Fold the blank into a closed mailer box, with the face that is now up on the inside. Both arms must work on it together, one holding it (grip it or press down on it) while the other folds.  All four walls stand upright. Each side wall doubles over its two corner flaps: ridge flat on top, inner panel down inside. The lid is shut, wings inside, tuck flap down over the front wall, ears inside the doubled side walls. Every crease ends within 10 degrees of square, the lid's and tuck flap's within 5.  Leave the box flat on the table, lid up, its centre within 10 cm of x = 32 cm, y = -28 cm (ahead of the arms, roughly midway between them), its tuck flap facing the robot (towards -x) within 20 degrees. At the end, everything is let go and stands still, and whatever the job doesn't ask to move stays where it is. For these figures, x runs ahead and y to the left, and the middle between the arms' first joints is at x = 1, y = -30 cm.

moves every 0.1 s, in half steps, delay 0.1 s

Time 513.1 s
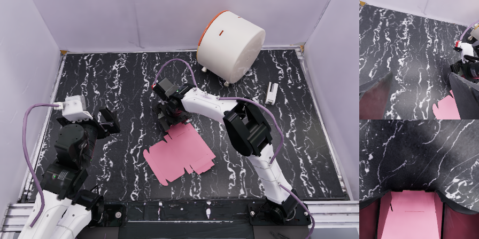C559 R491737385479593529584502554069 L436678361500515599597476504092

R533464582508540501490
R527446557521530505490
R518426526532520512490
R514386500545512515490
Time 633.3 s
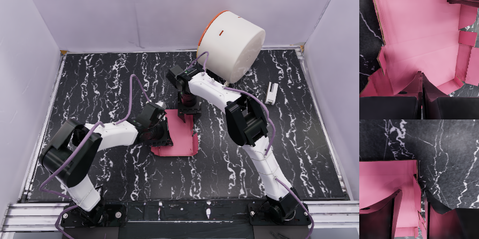C559 R508737390505599516600495501037 L490738364545580539588453494000

R503496498502502496488 L489512491496500508500
R503492498500502497482 L489512491496500508500
R506490498500502497490 L489512491496500508500
R506490501502500496485 L489512491496500508500
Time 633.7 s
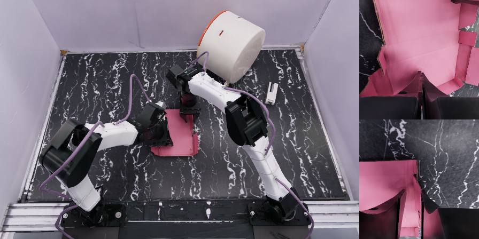C559 R508737390505599516600495500021 L490738364545580539588453494000

R506494501502500496491 L488512489496500508500
R506494501502500496494 L488512489496500508500
R506496501 L489512491496500508500
R506496501 L489512491496500508500
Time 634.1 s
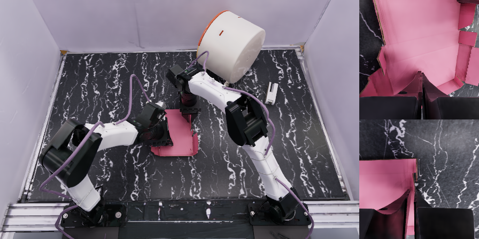C559 R508737390505599516600495500008 L490738364545580539588453494000

R504496502 L489512491496500508500
R503496500502500499493 L489512491496500508500
R501496502502500499493 L488512489496500508500
L488512489496500508500
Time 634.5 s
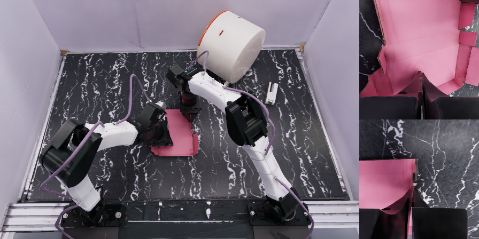C559 R509737390506599516600494500002 L490738364545580539588453494000

L486512490496500508500
L486512490496500508500
L488512489496500508500
L488512489496500508500
L488512489496500508500
L488512489496500508500
L486512490496500508500
L488512489496500508500
L488512489496500508500
L488512489496500508500
L488512489496500508500
R503492500 L488512489496500508500
R503486500503500500499 L488512489496500508500
R503480498506500501499 L488512489496500508500
R502474496507500500499 L486512490496500508500
R503468493507500500499 L486512490496500508500
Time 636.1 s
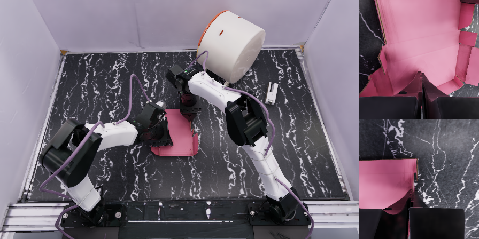C559 R509737390507598516600493500001 L490738364545580539588453494000

R503464491510500500499 L488512489496500508500
R502464486508500501499 L488512489496500508500
R501464484509500503499 L488512489496500508500
R501470480508500501499 L488512489496500508500
